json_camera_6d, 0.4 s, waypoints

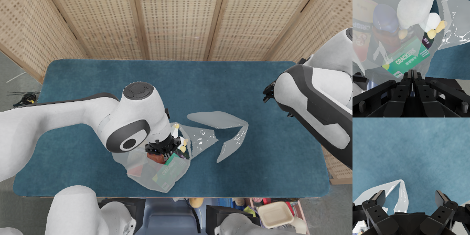R 357 -36 670, -1 36 93, 81 56 -20, 85. L -34 131 696, 16 59 79, 97 -23 -3, 2. Camera 881, 1 -35 -94
{"right": {"position": [0.357, -0.036, 0.670], "rotation": [0.591, -0.751, 0.296, 0.807, 0.555, -0.201], "gripper": 0.085}, "left": {"position": [-0.034, 0.131, 0.696], "rotation": [-0.167, -0.771, 0.615, 0.972, -0.232, -0.027], "gripper": 0.002}}

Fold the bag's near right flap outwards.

{"right": {"position": [0.357, -0.037, 0.670], "rotation": [0.592, -0.750, 0.295, 0.806, 0.557, -0.201], "gripper": 0.085}, "left": {"position": [-0.039, 0.148, 0.711], "rotation": [-0.171, -0.770, 0.614, 0.970, -0.240, -0.030], "gripper": 0.000}}
